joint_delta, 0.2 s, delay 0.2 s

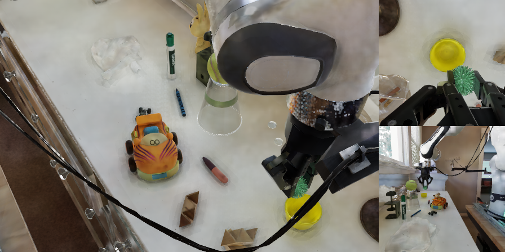R joints -7 11 -18 -124 7 137 -114, 510 -236 95, 2 0 -100, -100 9 -2, 29. Camera 180 -445 603, 37 58 -73, 84 -54 0

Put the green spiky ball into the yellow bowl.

R487571504550523511474471
